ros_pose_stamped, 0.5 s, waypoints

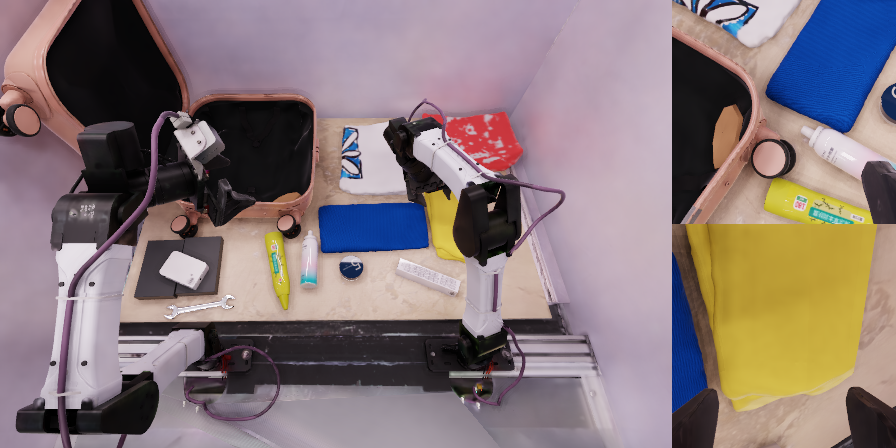R 380 -257 110, 15 -54 -83, -2 -84 54, 59. L 251 187 362, 55 -76 -36, -83 -55 -11, 90. Camera -111 11 858, 48 0 -88, 0 -100 0
right_pose: {position: {x: 0.3796, y: -0.2570, z: 0.1100}, orientation: {x: 0.956, y: 0.012, z: 0.075, w: 0.282}}
right_gripper: {position: 0.0592}
left_pose: {position: {x: 0.2509, y: 0.1871, z: 0.3619}, orientation: {x: 0.711, y: -0.416, z: 0.519, w: 0.229}}
left_gripper: {position: 0.0900}

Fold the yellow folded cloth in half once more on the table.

right_pose: {position: {x: 0.3698, y: -0.2842, z: 0.2003}, orientation: {x: 0.962, y: 0.035, z: 0.204, w: 0.177}}
right_gripper: {position: 0.0703}
left_pose: {position: {x: 0.2509, y: 0.1870, z: 0.3620}, orientation: {x: 0.711, y: -0.416, z: 0.519, w: 0.229}}
